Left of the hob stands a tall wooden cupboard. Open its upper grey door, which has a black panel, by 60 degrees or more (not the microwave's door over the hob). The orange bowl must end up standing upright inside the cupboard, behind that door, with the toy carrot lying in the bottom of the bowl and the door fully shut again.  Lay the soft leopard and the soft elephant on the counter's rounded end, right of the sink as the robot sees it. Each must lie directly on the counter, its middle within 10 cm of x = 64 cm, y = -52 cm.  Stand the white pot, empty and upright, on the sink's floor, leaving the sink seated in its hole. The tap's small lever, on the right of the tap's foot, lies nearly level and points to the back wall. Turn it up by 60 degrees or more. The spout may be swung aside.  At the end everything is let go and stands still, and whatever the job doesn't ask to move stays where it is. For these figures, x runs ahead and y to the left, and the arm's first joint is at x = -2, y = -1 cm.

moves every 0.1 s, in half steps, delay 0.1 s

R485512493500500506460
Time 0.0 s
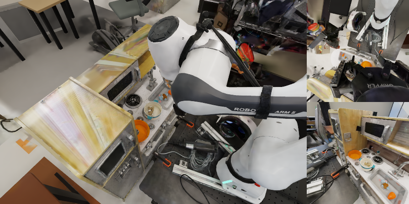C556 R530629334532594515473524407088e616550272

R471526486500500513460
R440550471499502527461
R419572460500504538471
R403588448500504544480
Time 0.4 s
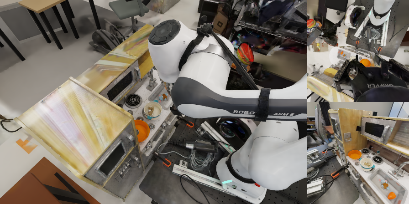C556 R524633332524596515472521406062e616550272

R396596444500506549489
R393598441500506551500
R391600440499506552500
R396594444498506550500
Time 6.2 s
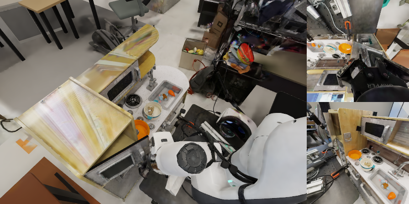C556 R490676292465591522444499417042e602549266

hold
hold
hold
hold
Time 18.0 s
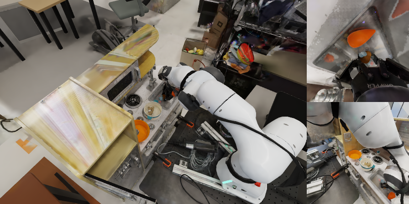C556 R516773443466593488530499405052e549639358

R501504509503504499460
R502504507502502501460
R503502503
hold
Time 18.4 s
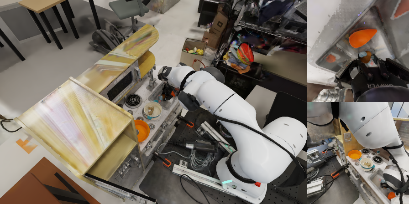C556 R516773444466593490528500404052e549639358

hold
hold
R508476503
R516452503
R523420506
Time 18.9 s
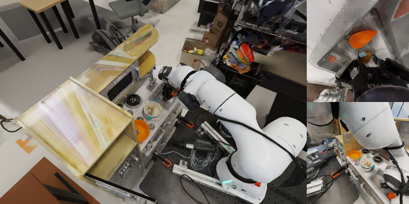C556 R516773444465593490528500404052e549638358

R531392502
R528370493
R523358480
R518376466494496500490e487368487
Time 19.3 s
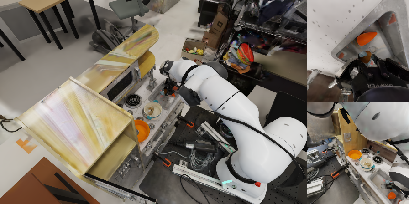C556 R519762450466594494526503404052e549631359

R512398458491496501490e489386484
R510434453491496501490
R506460451491498501490
R505478453491496501490
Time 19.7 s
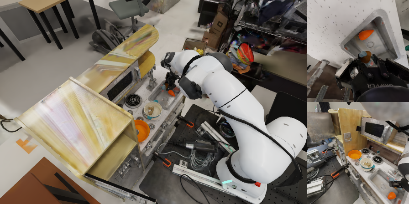C556 R521749451466594494527503404052e548619358

R504484457491496501490
R502484463493496502490
R503482467493496502490
R503482472495498503490
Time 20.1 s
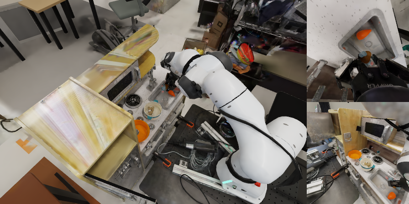C556 R521748449467594492527502404052e548617358

R506486477
R510494484
R507500492
R505504497
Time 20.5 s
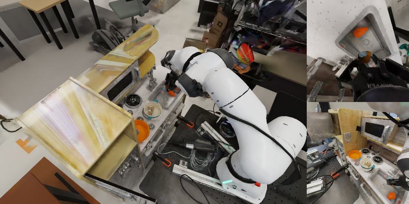C556 R521746445466593490528500404052e547614357

R501506503
R498504506
R497504508
R497504508
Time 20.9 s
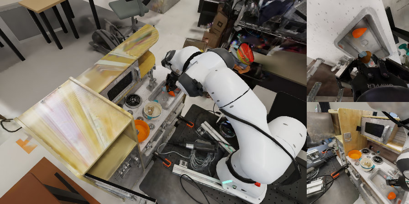C556 R521746445466593490528500404052e547613357

R497504508
R497504508
R498504506
R498504506
R498504506
R498506506
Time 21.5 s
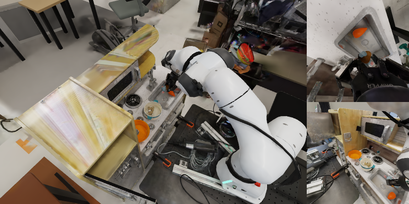C556 R521746445466593490528500404052e547613357

R499506504
R499506504
R501504503
hold
hold
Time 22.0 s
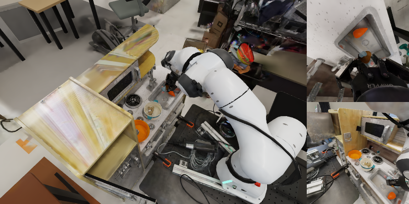C556 R521747445466593490528500404052e547614357

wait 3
R504498514499512502490
R506496527499522502490
R514496553501544504490
R521496575500562506490
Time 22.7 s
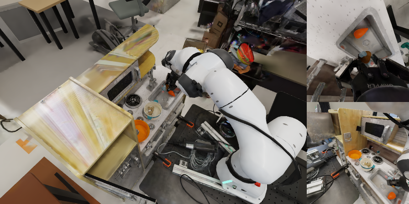C556 R521746447464593492522500403052e547615357

R526496591502576507490
R530498599502582507490
R529498603502586507490
R526498604502586507490
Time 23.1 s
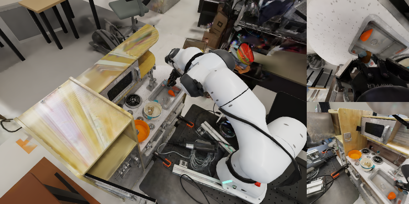C556 R525744460460592506486501401052e550617359

R526500599502584507490
R524500597502580507490
R523510588503568505490
R520516578503558505490
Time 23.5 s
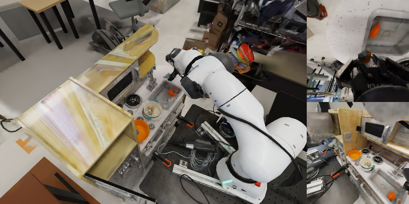C556 R529743473463590522448500414052e551622360

R518534565503540503490
R516546554504526501490
R513550542502514501490
R510548533503510499490e538568513
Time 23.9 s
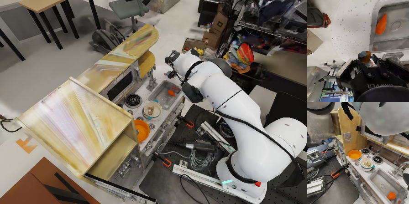C556 R530747480466590529433499425052e553630361

R508540526503506499490
R505532523504506499490
R504518520504506499522
R504508518504504499522
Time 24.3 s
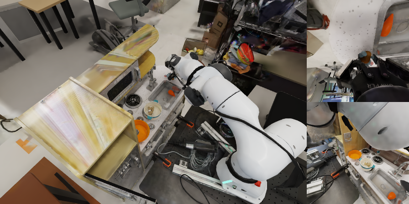C556 R531754482467590529432499426052e556638362

R503502516504504499522
R504498514503504499515
R506498513503506499506
R507500511
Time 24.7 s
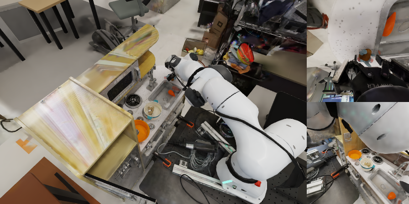C556 R531754483466589530432499426074e557640362

R508500509
R505502504
hold
hold
